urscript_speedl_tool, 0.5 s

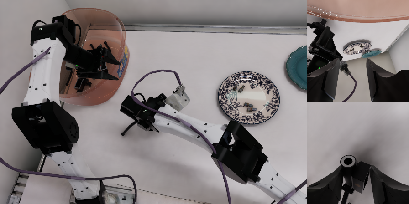R -124 826 331, 14 83 55, 57 38 -73, 43. L -244 664 433, 38 92 11, 19 -20 96, 45. Camera 876, -15 90 42, 99 16 0

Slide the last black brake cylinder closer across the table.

speedl(in_tool([-0.001, 0.001, 0.000, 0.00, -0.01, 0.00]), a=5) # right
rq_move(78) # right
speedl(in_tool([0.000, 0.000, 0.000, 0.00, 0.00, 0.00]), a=5) # left
rq_move(67) # left
